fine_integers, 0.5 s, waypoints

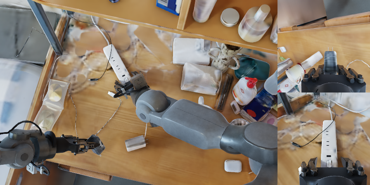R 534 116 16, 46 44 -77, 70 -72 0, 66. L 266 151 75, 30 -63 -72, 20 78 -60, 34. Camera 119 -39 1332, 27 7 -96, 24 -97 0
53372,11586,1568,-25374,-10286,-9141,6574,26570,15103,7457,1263,26151,-9348,3438

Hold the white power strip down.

52658,11074,3615,-25309,-10348,-9103,6556,25164,14289,7566,-10603,26629,-11958,0
